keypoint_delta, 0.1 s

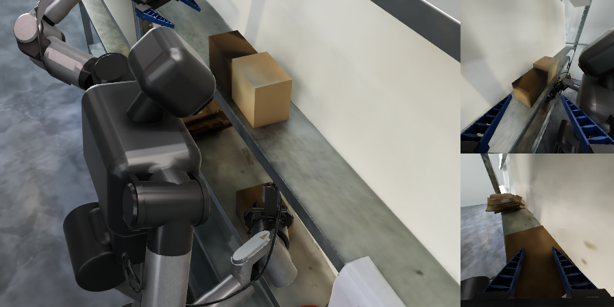R 102 1069 999, 2 36 93, 100 -1 -2, 56. L -117 615 1217, 79 26 -55, -57 0 -82, 100. Camera 1163, 0 66 75, 100 0 0

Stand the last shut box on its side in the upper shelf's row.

R493502492504502498495502498 L500500500498500497503500504
